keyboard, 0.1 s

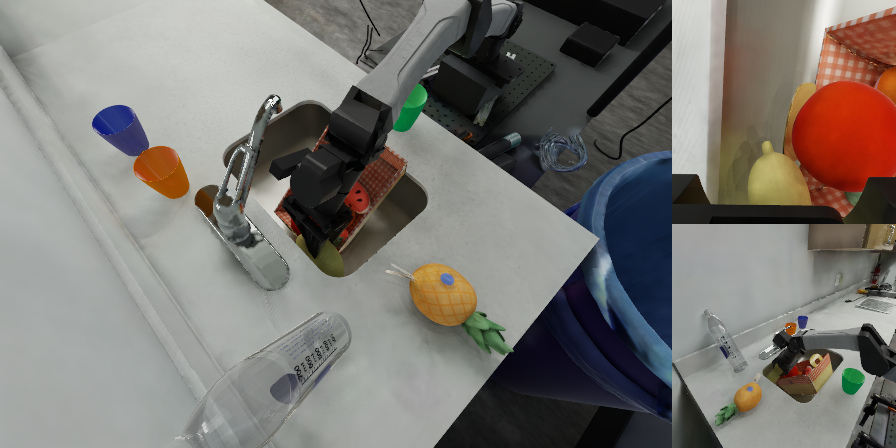R -25 556 227, -40 88 -24, 58 45 68, 41. Camera 515, 0 89 45, 100 0 0

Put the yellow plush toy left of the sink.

> d5 r18 w4 x40
